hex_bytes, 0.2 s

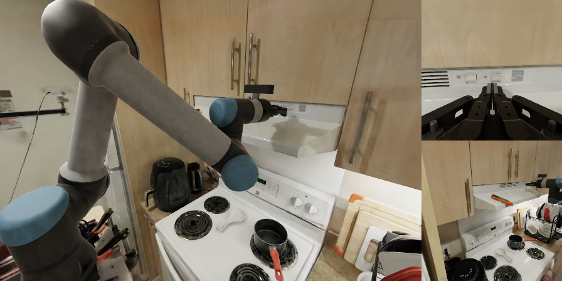R 253 100 620, 79 9 60, 60 0 -80, 1. Camera 836, -1 33 95, 100 2 0

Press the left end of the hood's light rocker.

8048027F9800800800FE7
